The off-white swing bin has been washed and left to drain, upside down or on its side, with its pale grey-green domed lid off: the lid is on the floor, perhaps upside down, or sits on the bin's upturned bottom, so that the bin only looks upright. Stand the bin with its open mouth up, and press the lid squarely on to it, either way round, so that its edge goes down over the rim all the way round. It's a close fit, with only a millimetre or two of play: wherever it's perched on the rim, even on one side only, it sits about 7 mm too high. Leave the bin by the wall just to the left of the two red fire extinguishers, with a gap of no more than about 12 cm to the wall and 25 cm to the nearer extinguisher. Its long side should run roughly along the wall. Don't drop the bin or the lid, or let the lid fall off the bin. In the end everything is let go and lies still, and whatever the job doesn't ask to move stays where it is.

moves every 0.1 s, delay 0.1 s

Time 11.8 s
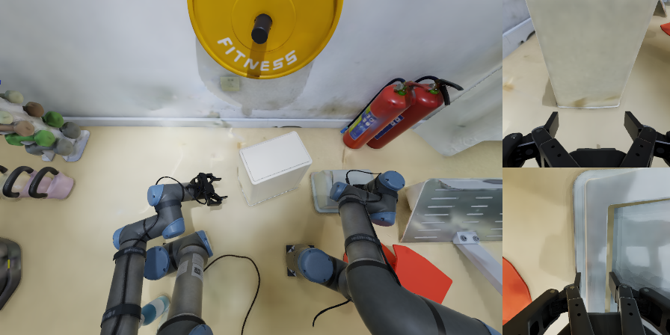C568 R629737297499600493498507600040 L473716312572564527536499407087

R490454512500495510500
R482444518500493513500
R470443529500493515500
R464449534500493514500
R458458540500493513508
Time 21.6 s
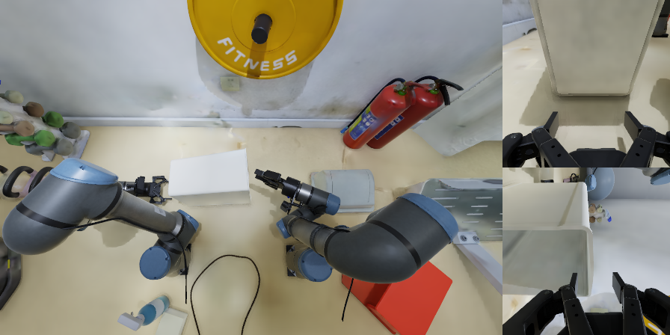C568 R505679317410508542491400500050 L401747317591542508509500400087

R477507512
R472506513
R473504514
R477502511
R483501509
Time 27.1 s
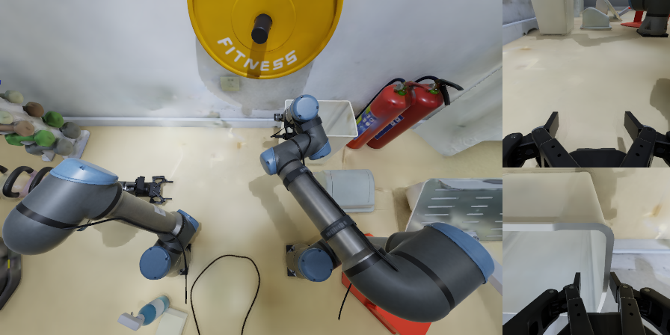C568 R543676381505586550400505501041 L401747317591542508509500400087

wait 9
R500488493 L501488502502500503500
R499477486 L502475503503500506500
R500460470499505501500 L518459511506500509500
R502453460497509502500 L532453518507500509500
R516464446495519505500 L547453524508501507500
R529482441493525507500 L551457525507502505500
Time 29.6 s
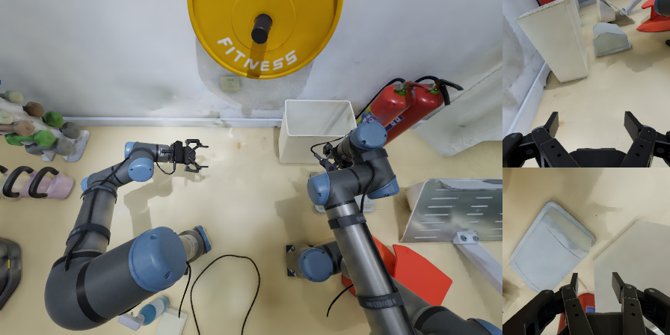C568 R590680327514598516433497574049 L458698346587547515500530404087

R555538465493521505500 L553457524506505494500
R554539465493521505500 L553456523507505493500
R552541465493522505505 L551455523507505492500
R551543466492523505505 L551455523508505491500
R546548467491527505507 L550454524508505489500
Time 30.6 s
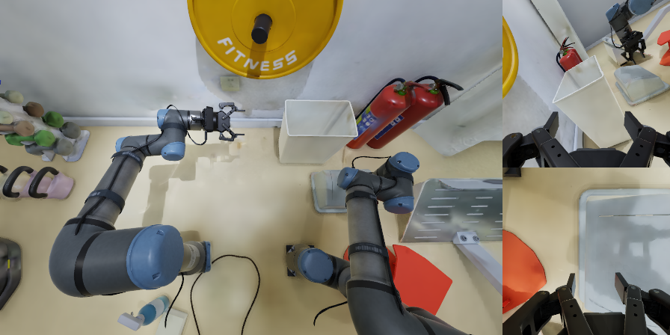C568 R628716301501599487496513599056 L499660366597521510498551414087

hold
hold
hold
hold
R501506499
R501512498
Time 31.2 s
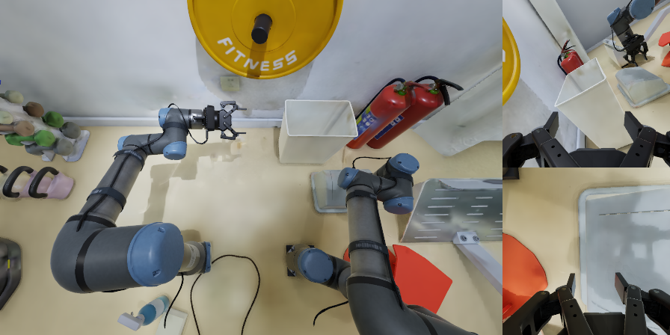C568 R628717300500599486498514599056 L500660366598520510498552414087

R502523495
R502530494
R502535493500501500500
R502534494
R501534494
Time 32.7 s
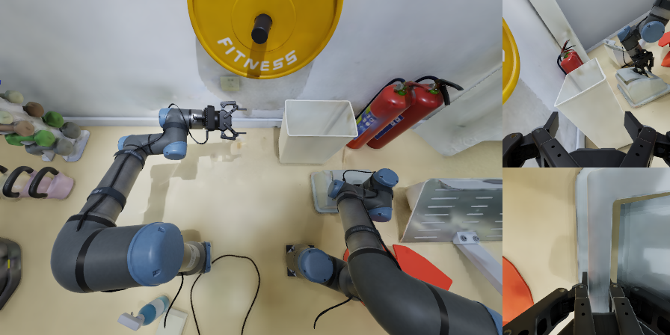C568 R629742296500599486498514599023 L500660366598520510498551414087

hold
hold
hold
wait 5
R500487499
R499475498
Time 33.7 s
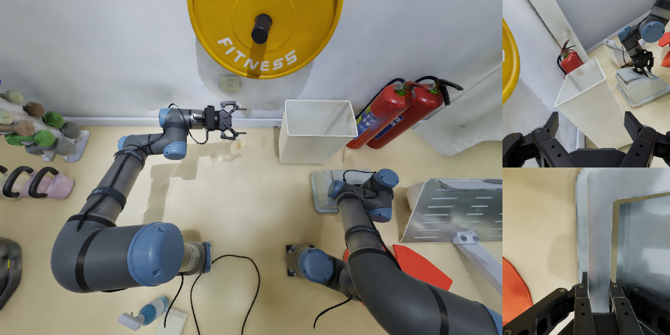C568 R629742296500599486498514599023 L500660366598520510498551414087

R500452497
R500440497
R500430497
R499431497500501499490
R498432497
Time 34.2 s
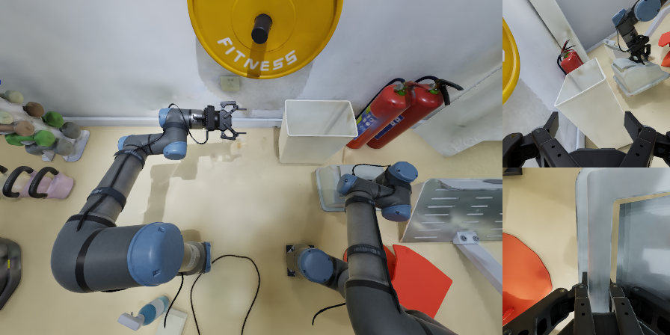C568 R629719294500599486498514599023 L500660366598520510498551414087

R498432497501501499490
R497432498
R496431499502500499490
R494431502
R492432503502501498490
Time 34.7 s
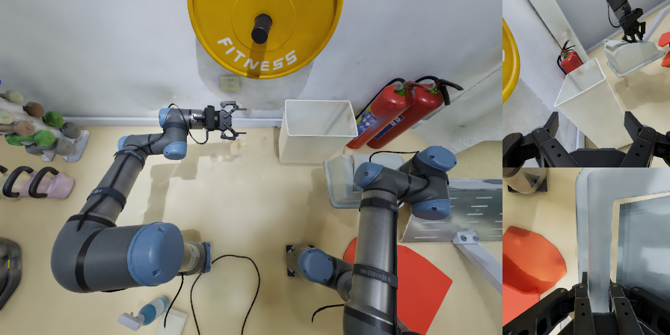C568 R627688293501599488499512599023 L500660366598520510498551414087

R490433507
R488433510
R482437518501501499490
R478441524
R471453536502501499490
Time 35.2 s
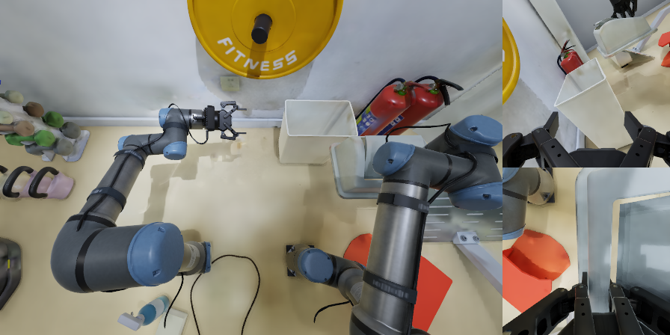C568 R621658298503599489501511599023 L500660366598520510498551414087

R467462544
R469480541
R476490534
R488499517
R495499509
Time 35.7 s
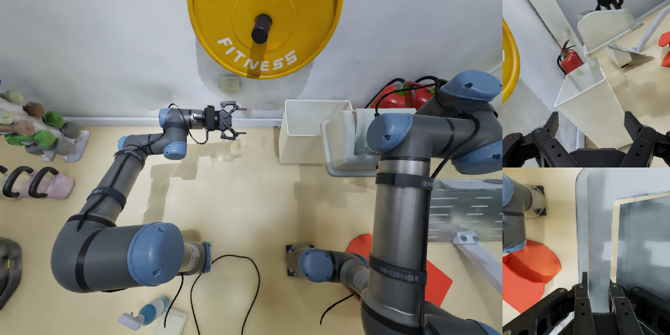C568 R609645314503600491501509600023 L500660366598520510498551414087

R500499500
hold
R493501510500501499490
R487502520499502498490
R476506537498503497490
R471509546497503498490
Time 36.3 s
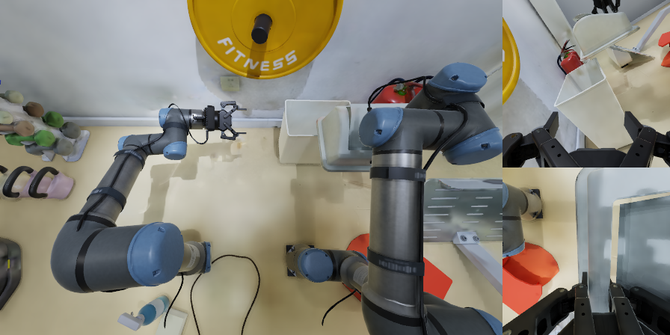C568 R605646319505599490503510599023 L500660366598520510498551414087

R465510553
R465509553
R463506553
R463504553
R463504553501499500490
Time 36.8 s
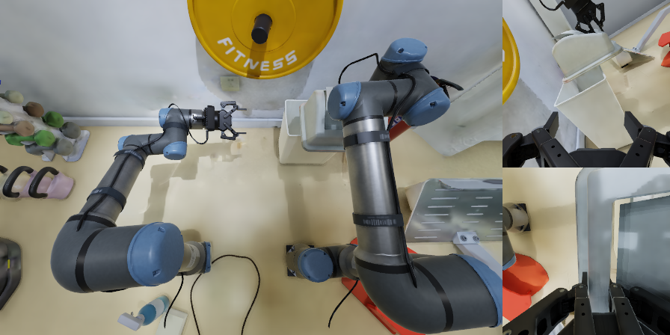C568 R589649342506599488505512599023 L500660366598520510498551414087

R463506553502498501490
R474509537503497502490
R485511522502497502490
R496508506
R498504503
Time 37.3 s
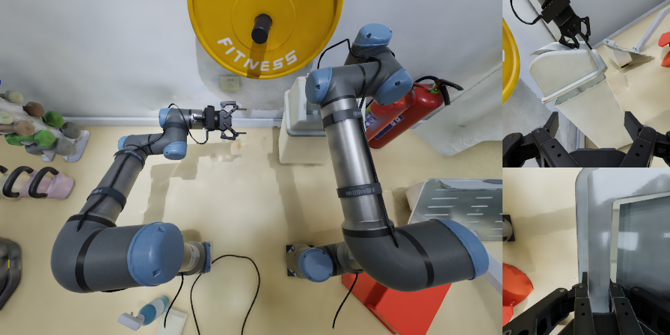C568 R578653359504599491502509600023 L500660366598520510498551414087

hold
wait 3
R500504501
R500507501
R500509501
R500509500
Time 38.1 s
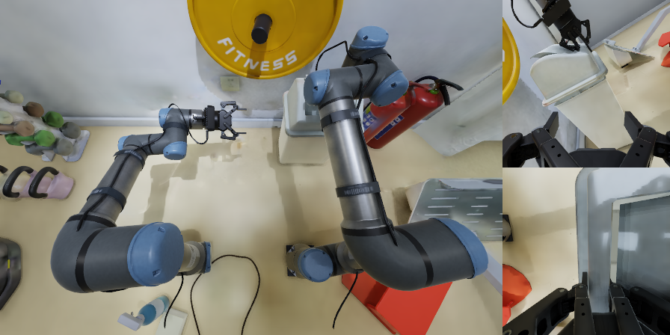C568 R577655359504599491501509600023 L500660366598520510498551414087

R500507500
R500505499
R502502500501500501490
R503501499
R505500500
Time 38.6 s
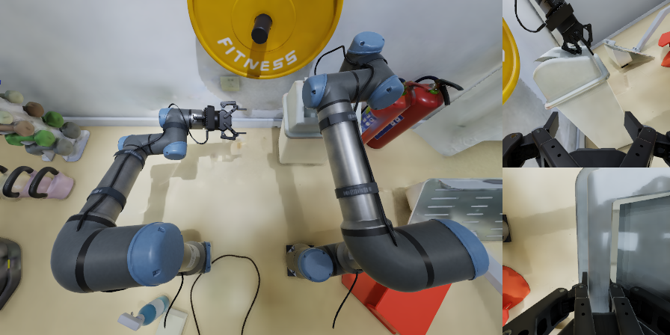C568 R577658360504600491501509600023 L500660366598520510498551414087

R506500499
R507499500
R507500500
R505500500500501501490
R503500500500501502490
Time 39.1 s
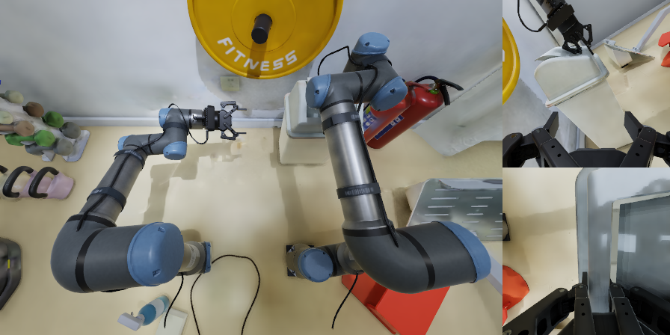C568 R580658359503600491501509600023 L500660366598520510498551414087

R501501500499500503490
R501501501
R501500503
R500499504
R500499505
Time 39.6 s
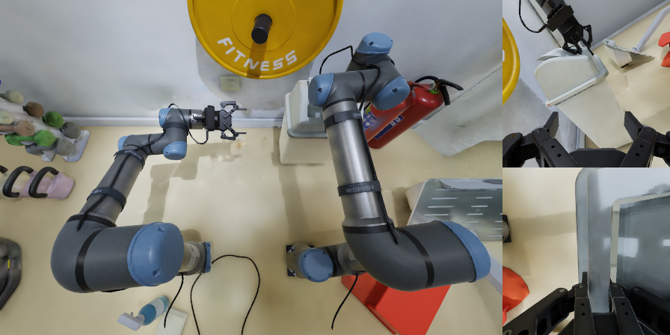C568 R580658360500600490501510600023 L500660366598520510498551414087

R500500505
R501500503
R501500501499500500490
R501500500498500500490
hold
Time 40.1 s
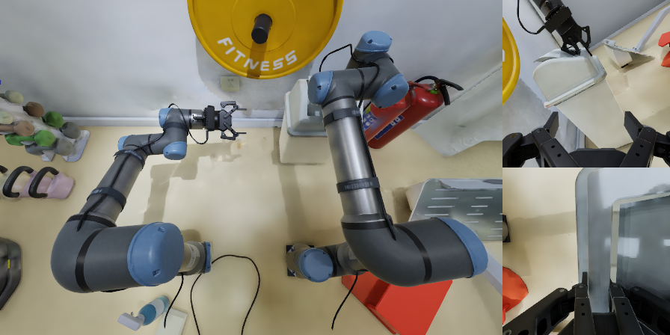C568 R580659361500599490501510599023 L500660366598520510498551414087

R501500500498501500490
hold
R500500500499500500514
R500500500499500500513
R500500500499500500513
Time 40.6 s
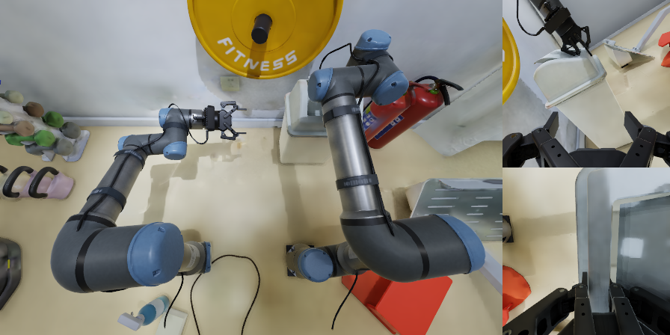C568 R580659361500599488501512599026 L500660366598520510498551414087

R500500500499500500507
hold
hold
hold
hold
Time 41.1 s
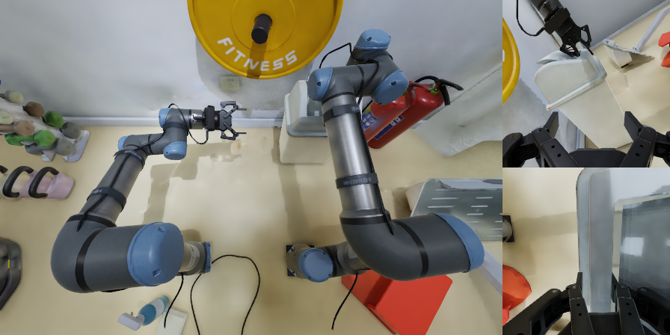C568 R580659361500599487501513599036 L500660366598520510498551414087

hold
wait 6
R500492501
R500483502
R500468506
R500460509501500501500
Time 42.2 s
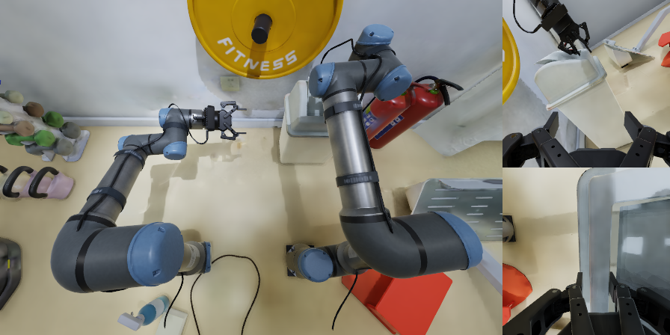C568 R580655362500599487501513599036 L500660366598520510498551414087

R501457517507500503500
R501460523513499505500
R501465531518499506487
R500466534519499507487
R501477537520499508478
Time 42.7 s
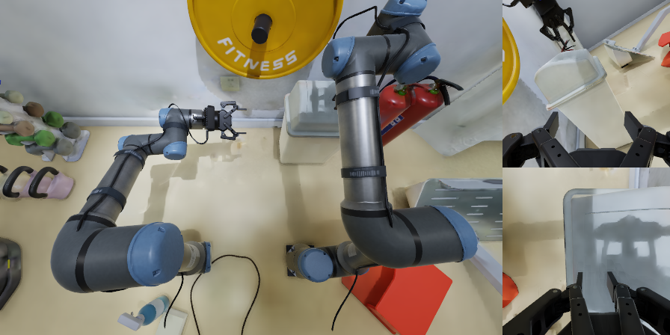C568 R580637372494600503500497600029 L500660366598520510498551414087

R501485539521498508490
R501497541521498508482
R501500542522499508491
R501503535518499507487
R501501526514499506495
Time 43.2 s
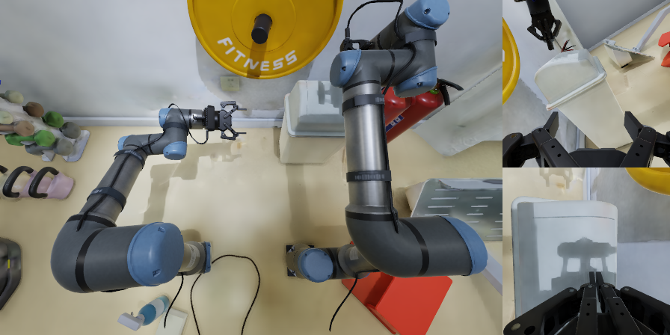C568 R581633390481592534500465594004 L500660366598520510498551414087

R500505513507499503500
R500510505
R500511500
R500508499
R500506499
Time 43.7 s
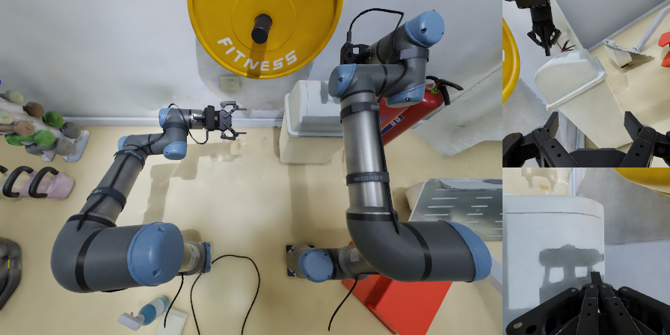C568 R581636395477588542501457590000 L500660366598520510498551414087

R499505499
R499503500
R500502500
hold
hold
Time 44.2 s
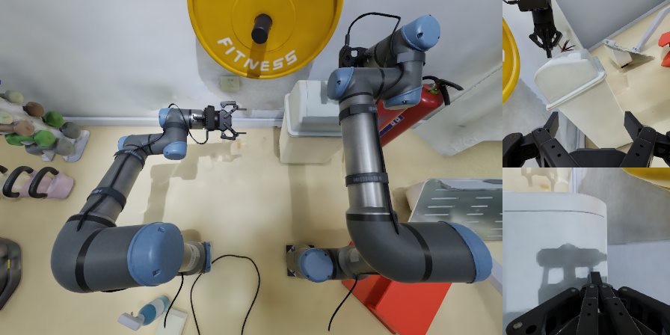C568 R581638395477588543501457590000 L500660366598520510498551414087

hold
hold
R502492496500500500514
R503485492500500500508
R507474486500500500523
R509470483500500500511
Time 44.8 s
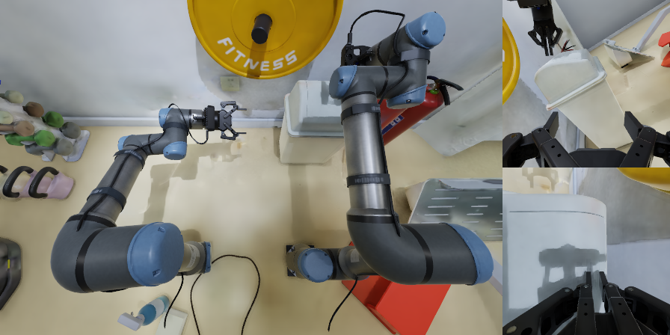C568 R581635394477588542501457590011 L500660366598520510498551414087

R522472472500500500521
R531478464500500500508
R540485456500500500512
R541489456500500500506
R542491455500500500511
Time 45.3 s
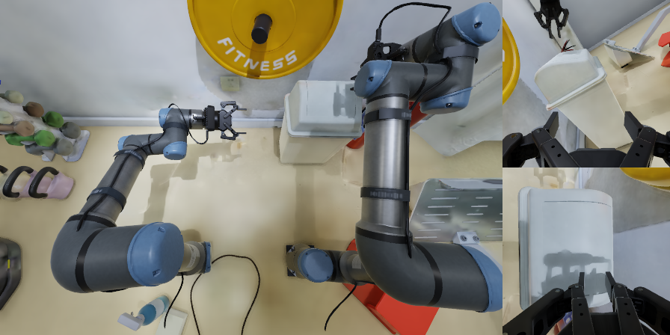C568 R594625379477588542501457590033 L500660366598520510498551414087

R542491456500500500506
R541491456500500500511
R541491456500500500506
R534492463500500500508
R527494472
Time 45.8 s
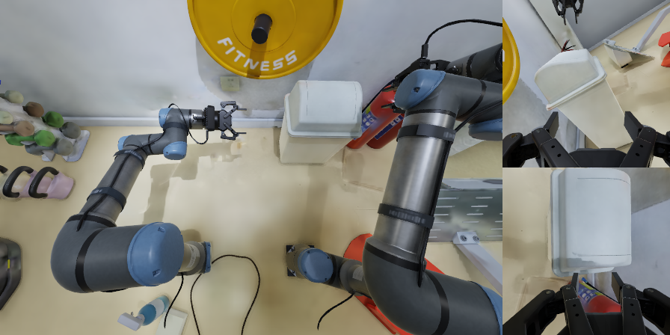C568 R613621360477588542501457590047 L500660366598520510498551414087

R513496486
R505498494
hold
hold
hold
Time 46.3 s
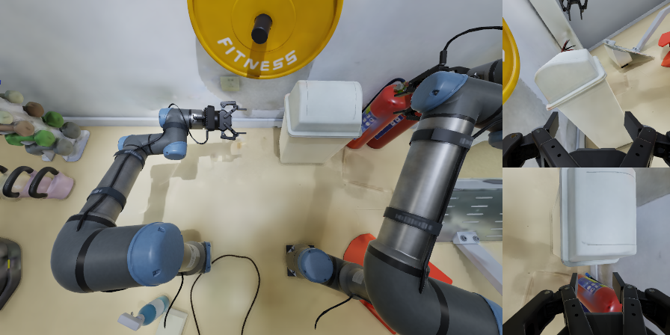C568 R618620354477588542501457590050 L500660366598520510498551414087

hold
hold
hold
hold
hold
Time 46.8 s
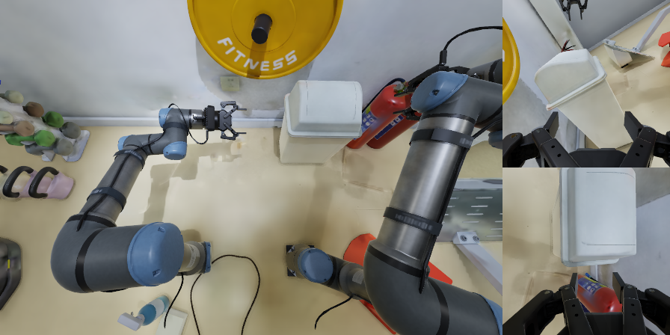C568 R618620354477588542501457590050 L500660366598520510498551414087

hold
hold
hold
hold
hold
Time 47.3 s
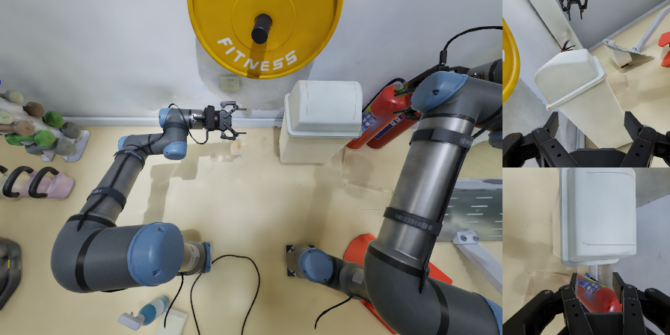C568 R618620354477588542501457590050 L500660366598520510498551414087

done
